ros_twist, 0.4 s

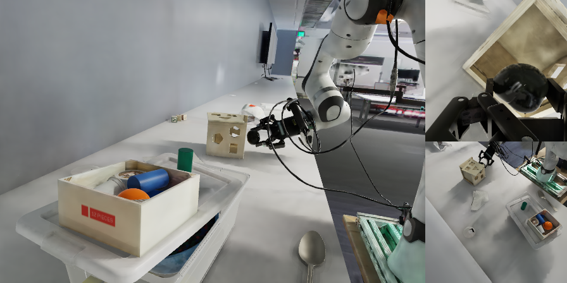R 444 -383 72, 90 23 -38, 43 -66 62, 63. Camera 354 611 341, 24 -93 -29, -96 -27 7

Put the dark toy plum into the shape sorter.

twist: {linear: {x: 0.084, y: 0.016, z: -0.031}, angular: {x: 0.00, y: 0.00, z: 0.00}}
gripper: {position: 0.023}
